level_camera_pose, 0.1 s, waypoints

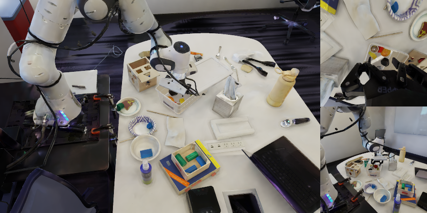R 91 930 854, 0 99 14, -88 -6 46, 76. Camera 1087, 0 78 63, 100 0 0
R523732464500599514412494546076

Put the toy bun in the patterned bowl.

R515736479494599514406489532076
